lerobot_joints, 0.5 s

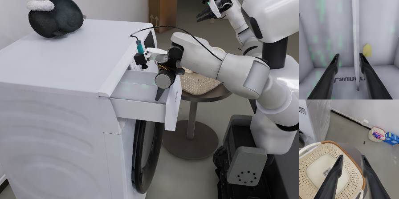R joints -124 -104 73 13 81 36 80, 213 -469 847, 82 -19 -55, 4 -92 38, 27. L joints -137 30 -126 33 -132 16 83, 359 158 807, 29 -3 -96, -14 -99 -1, 32. Camera 324 762 1190, 8 -83 -56, -100 -10 0
{"right_j1.pos": -124.4, "right_j2.pos": -103.7, "right_j3.pos": 72.6, "right_j4.pos": 13.2, "right_j5.pos": 81.1, "right_j6.pos": 35.8, "right_j7.pos": 80.3, "right_grip.pos": 67, "left_j1.pos": -137.0, "left_j2.pos": 29.9, "left_j3.pos": -126.5, "left_j4.pos": 33.4, "left_j5.pos": -131.7, "left_j6.pos": 15.8, "left_j7.pos": 83.2, "left_grip.pos": 78}

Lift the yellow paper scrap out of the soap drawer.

{"right_j1.pos": -124.4, "right_j2.pos": -103.7, "right_j3.pos": 72.6, "right_j4.pos": 13.2, "right_j5.pos": 81.1, "right_j6.pos": 35.8, "right_j7.pos": 80.3, "right_grip.pos": 68, "left_j1.pos": -135.9, "left_j2.pos": 29.6, "left_j3.pos": -126.9, "left_j4.pos": 34.1, "left_j5.pos": -131.9, "left_j6.pos": 15.6, "left_j7.pos": 84.3, "left_grip.pos": 77}
